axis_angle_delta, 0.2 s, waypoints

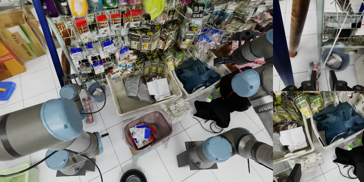R 373 -442 794, 44 0 -90, 1 -100 1, 88. L 445 393 499, 61 18 -77, 29 -96 0, 24. Camera -112 28 1367, 51 -3 -86, -4 -100 1

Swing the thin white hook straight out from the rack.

left position: 0.0 -1.3 0.0; rotation: 0.31 -0.88 0.36 1.1; gripper: 2.4
